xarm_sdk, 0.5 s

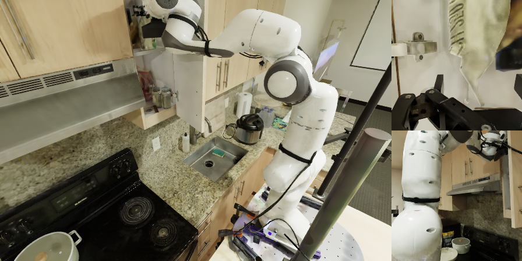R 741 -5 1117, 87 -46 -16, 46 89 0, 87. Camera -44 597 1150, 54 -63 -56, -76 -65 0
arm.set_servo_cartesian([740.7, -4.9, 1117.5, -179.3, 80.9, 153.1])
arm.set_gripper_position(849)

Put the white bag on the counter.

arm.set_servo_cartesian([792.9, -27.9, 1093.3, -178.3, 80.0, 148.3])
